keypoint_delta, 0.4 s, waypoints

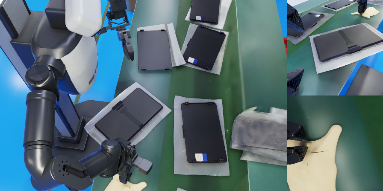R -80 1221 290, 1 96 -30, -51 -25 -83, 9. L -68 1070 887, 26 71 -66, -26 71 66, 80. Camera 1242, 0 85 53, 100 0 0

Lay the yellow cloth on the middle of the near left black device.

R508441530499499495509504510 L500500500501497497499503502
